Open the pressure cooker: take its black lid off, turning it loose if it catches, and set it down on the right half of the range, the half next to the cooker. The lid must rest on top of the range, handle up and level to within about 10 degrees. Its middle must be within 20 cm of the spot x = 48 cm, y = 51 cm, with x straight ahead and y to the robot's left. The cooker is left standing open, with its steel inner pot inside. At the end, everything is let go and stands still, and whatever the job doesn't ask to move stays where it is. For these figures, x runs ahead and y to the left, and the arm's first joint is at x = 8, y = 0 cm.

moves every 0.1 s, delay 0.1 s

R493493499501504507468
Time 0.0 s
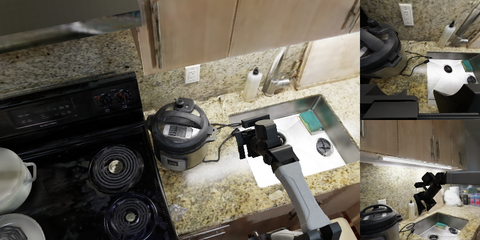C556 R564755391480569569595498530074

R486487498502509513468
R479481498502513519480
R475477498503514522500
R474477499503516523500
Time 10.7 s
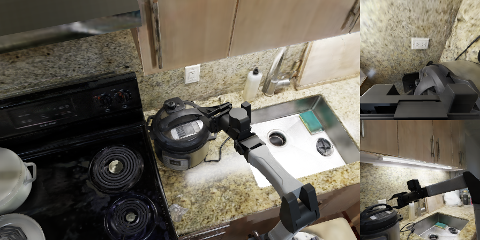C556 R518740421450528582516596477041

R490501509499486501500
R490502509499488501500
R493497494499493502500
R496492481501498503500
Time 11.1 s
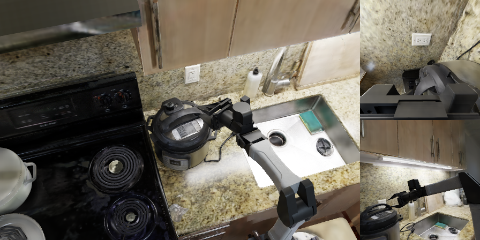C556 R517740422441528576519596479041

R497490476501501503500
R486488469501502503500
R477484472502504504500
R481490483501504504500
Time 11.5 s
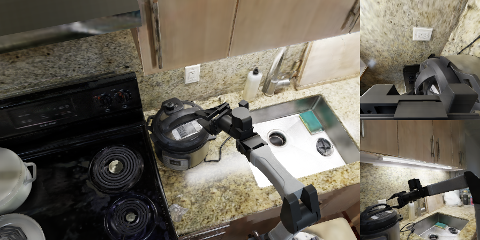C556 R514737414439526575519596482041

R477499494499506504500
R476504504498508503500
R478505508498508503500
R479509516498506503500
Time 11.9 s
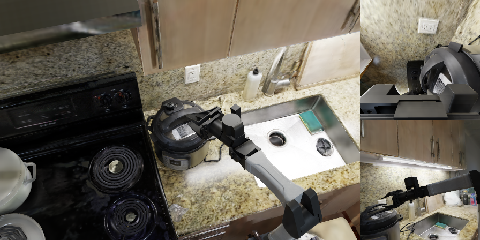C556 R505734408439522576517597485041

R484512525498506503500
R489509529499505503500
R490505526500504504500
R491499522500503505500
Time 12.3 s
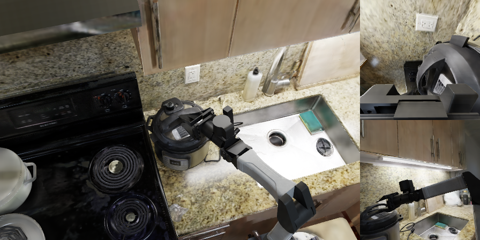C556 R500739411441523577517597484041

R492497520501503505500
R492498519500503504500
R493500517499503504500
R493502517499502503500
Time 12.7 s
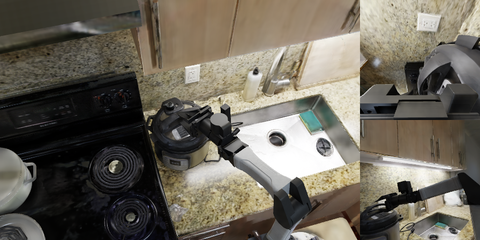C556 R498738415441520578515598486041

R493503517498502503500
R493503516498502503500
R494503514498502502500
R496503512498502502500
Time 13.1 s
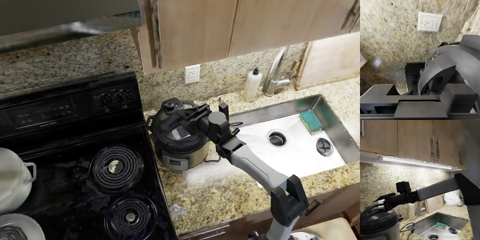C556 R496738417441519579515598487041

R497502511498502502500
R497503510497502502500
R497503510497502502500
R497504510497502502500
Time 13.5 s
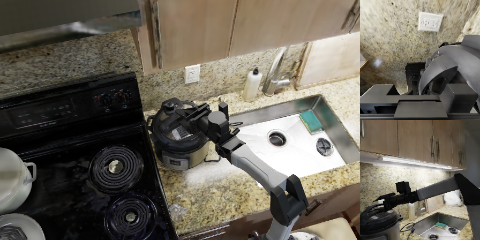C556 R496738417441519579514598487041

R498505508497502502500
R500506505
R501503503
hold
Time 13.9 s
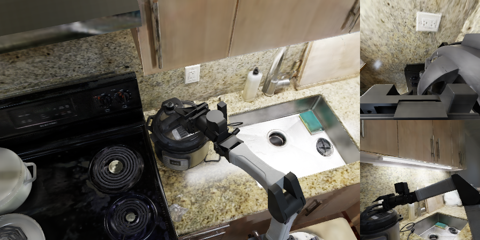C556 R495739419442520579512598485041

hold
hold
R500499500505500502469
R500498500509500505469
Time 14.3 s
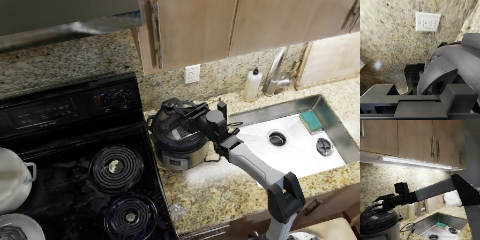C556 R495739419442519579512598484034

R500500500511500507473
R501498500513500508487
R501494500510500505487
R501489500507500503488
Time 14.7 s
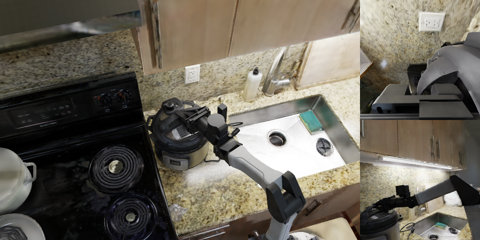C556 R495739419441510580506599491014

R500480500505500502490
R500471499505500502490
R500461500505500502490
R501452500505500503490
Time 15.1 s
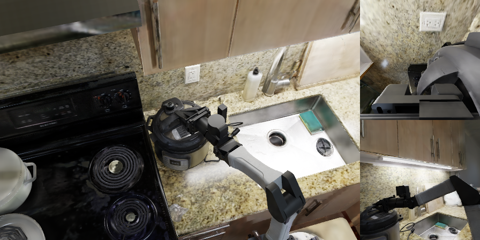C556 R495739420441511580506599491013

R501447499506500503490
R502443497508500505490
R503445496509500506490
R503446495511500507490
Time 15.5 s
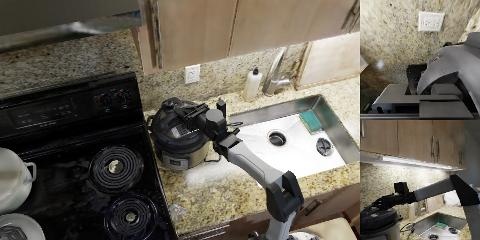C556 R494737421442517580510599486013

R503447495512500508490
R503447495512499508490
R504447496513500508490
R503447495513500508490
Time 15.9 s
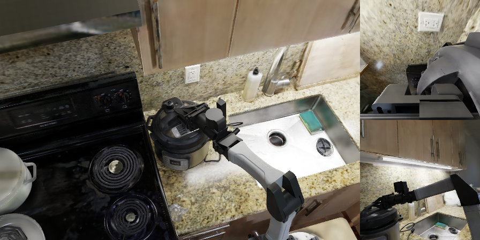C556 R494737421442518579511598485013

R503448494513499508490
R503450495512499508490
R503453495512499508490
R502459494511499507490
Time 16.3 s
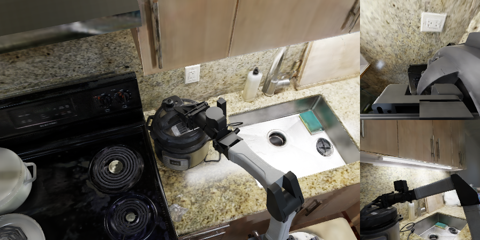C556 R494734421442516580510599487013

R502465493509499506490
R503470494508499505490
R503473495507499505490
R502477496506500505490
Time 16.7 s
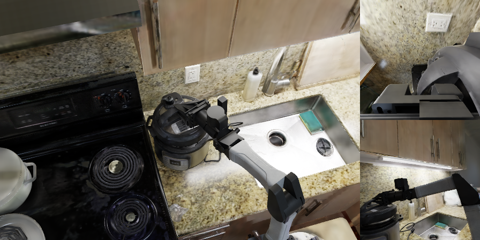C556 R494730421442512580508599491013

R500485497504500503490
R499494499
R499502502
R499505503
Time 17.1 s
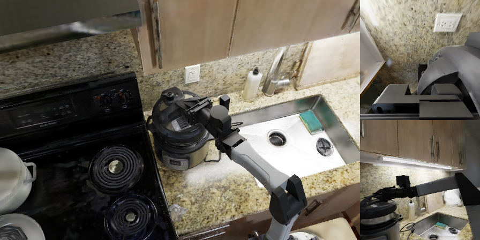C556 R495723419442506581504600496013

R499506503
R499506502
R499505502
R499505502
R499505502
R499505502
R498505502
R488505492
R478505483
R469504474
R463503467
R466503468
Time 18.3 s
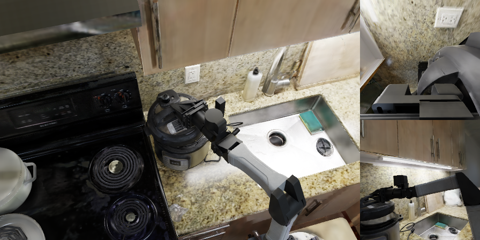C556 R489723415441506580504600496013

R470503471
R474503476499504500490
R478502480499505500490
R476502479499505500490
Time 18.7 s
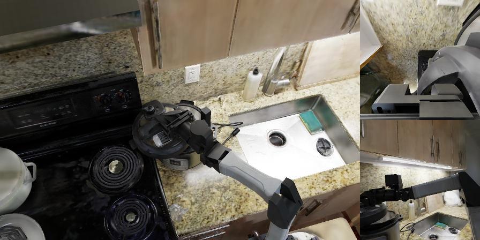C556 R477723402437506578505600497013

R473503478499505500490
R472504479499505500490
R468508479498505500490
R466515480498505498490
